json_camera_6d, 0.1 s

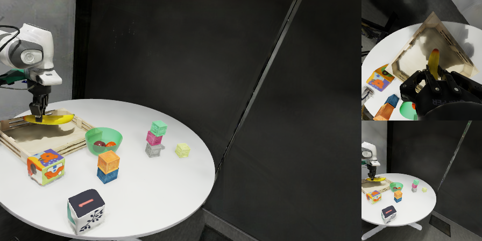R -571 -13 772, -28 87 41, -26 -48 84, 31. Camera 569, 28 -87 -41
{"arm": {"position": [-0.571, -0.013, 0.772], "rotation": [-0.924, -0.133, -0.358, -0.255, -0.482, 0.838], "gripper": 0.031}}

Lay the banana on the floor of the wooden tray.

{"arm": {"position": [-0.579, 0.015, 0.784], "rotation": [-0.924, -0.129, -0.360, -0.259, -0.483, 0.837], "gripper": 0.000}}
